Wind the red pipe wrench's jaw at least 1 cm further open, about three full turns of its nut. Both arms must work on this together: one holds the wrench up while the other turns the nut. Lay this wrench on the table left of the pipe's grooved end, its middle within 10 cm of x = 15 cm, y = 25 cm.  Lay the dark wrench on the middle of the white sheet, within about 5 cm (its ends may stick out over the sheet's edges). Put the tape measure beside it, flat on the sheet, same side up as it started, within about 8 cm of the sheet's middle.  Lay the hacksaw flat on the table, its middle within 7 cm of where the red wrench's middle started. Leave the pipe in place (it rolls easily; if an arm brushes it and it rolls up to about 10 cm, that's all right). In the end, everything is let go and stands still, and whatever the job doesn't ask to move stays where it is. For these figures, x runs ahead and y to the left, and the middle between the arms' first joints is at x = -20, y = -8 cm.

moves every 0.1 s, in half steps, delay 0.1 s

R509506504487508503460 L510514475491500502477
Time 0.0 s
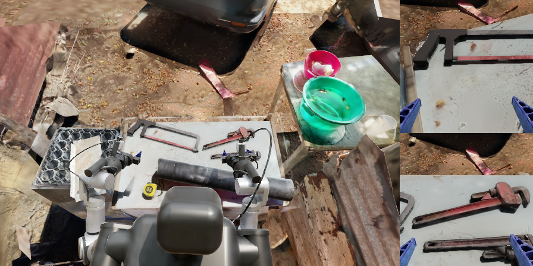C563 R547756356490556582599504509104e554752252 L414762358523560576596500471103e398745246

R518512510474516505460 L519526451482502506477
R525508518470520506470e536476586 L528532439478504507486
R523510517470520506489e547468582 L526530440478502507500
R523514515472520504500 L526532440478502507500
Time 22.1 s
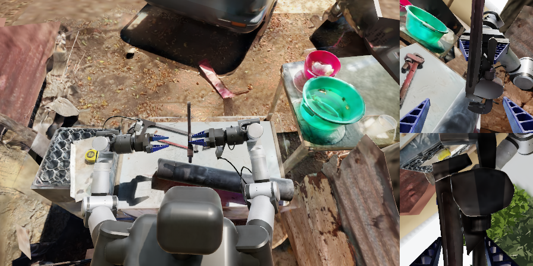C563 R490726354402518491497442418047e567725294 L470728354599499512509439421083e400734283

L551484499505508485500
L541488501504506491500
L534492502503504495500
L528492502503502495500
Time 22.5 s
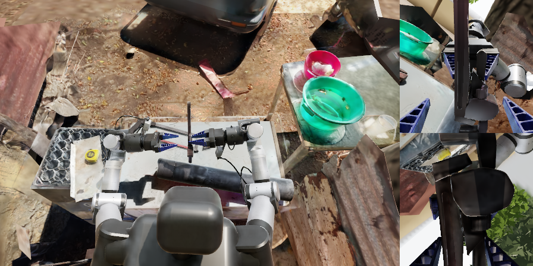C563 R490726354402518491497442418047e567725294 L479726354599491508501441419083e407736286

L522496501
L518496502501502496500
L516496502e519504506
L515496499
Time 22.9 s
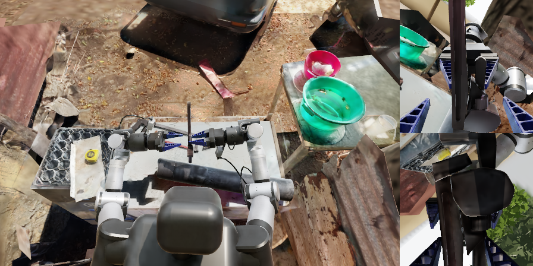C563 R490726354402518491497442418047e567725294 L483725354599489507499442418083e410736287

L510494500501500496500
L510494500
L512496503502502498500
L506496501
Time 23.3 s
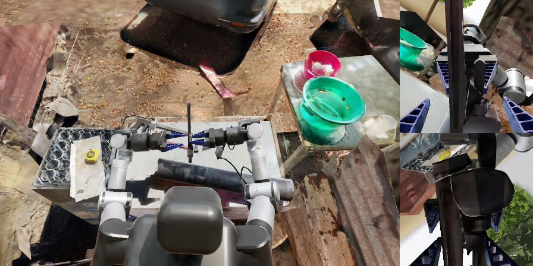C563 R490726354402518491497442418047e567725294 L485724354599487506497443418083e412737287

hold
hold
hold
L514496501500500498479
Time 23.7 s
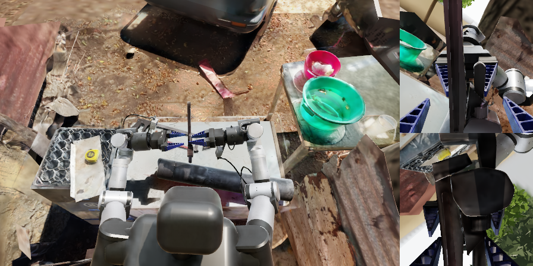C563 R490726354402518491497442418047e567725294 L485724354599487506497443418083e413737288

L523492505500500498479
L525488506500500498488
L514492503
L512496501
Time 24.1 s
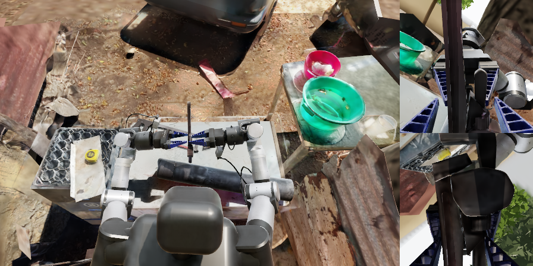C563 R490726354402518491497442418047e567725294 L489723355599485506496443418064e415737289

L514496501
L516496502
L514496501
L514496501
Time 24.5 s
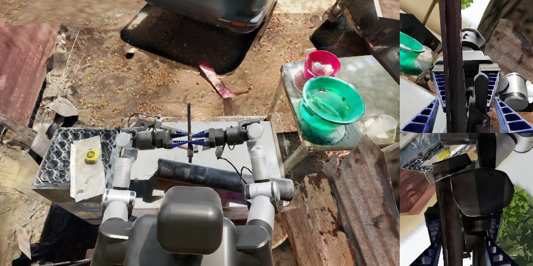C563 R490726354402518491497442418047e567725294 L491722355599485506496443418064e416737289

L514496501
L510496500
L504498499
hold
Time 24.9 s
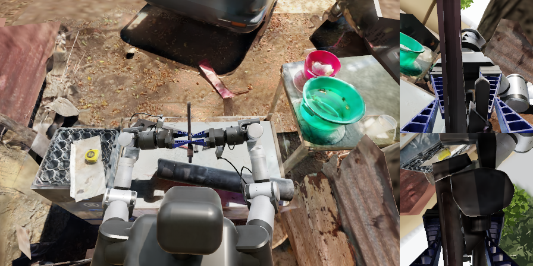C563 R490726354402518491497442418047e567725294 L493722355599485506496443418064e416737289

hold
hold
L502500500500500500468
L502500500500500500468
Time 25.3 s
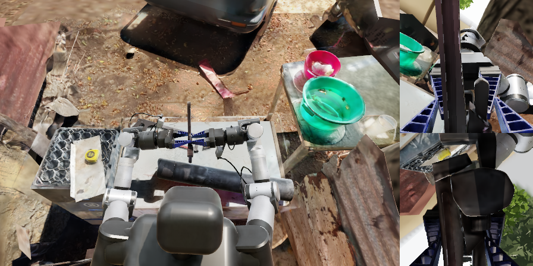C563 R490726354402518491497442418047e567725294 L493722355599485506496443418052e417737289

L500500500500500500480
L500500500500500500485
L500500500500500500485
L500498500500500500485
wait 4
R500500502500500500514
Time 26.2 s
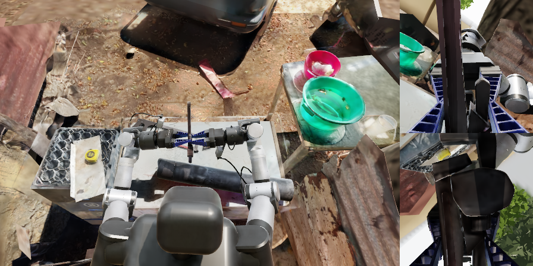C563 R490725353402518491497442418047e567725294 L493722355599486506497443418048e417737289

R500500502500500500514
R500502500500500500511
R500508500 L500496500
R500506500 L500496500
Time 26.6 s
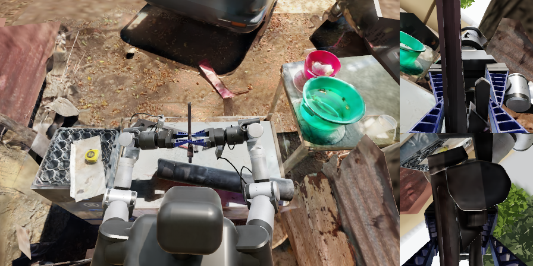C563 R490724354402517491497443418060e567725294 L493722356599486506497443418048e416737289

R500506500 L500496500
R500504498
R522504503501498496500 L470502497497498503490
R546504506504498493500 L442508495496496507490
R559502513504500493500 L423512495496492509490
R539500509 L451508497497494505490
